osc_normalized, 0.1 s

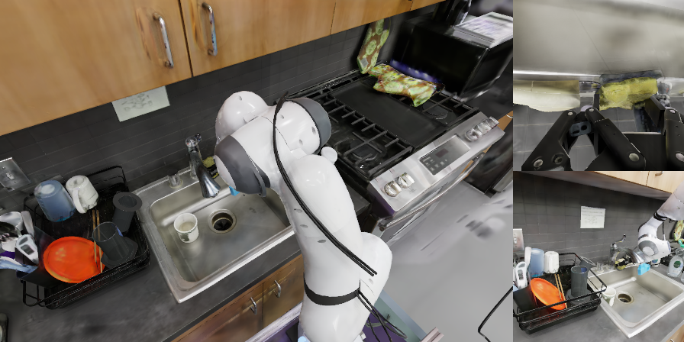R 682 -11 156, 75 24 -61, -26 96 5, 62. Camera -93 278 972, 58 -37 -72, -54 -84 0

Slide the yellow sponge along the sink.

[-0.002, -0.002, 0.002, 0.000, 0.000, 0.000, -0.40]
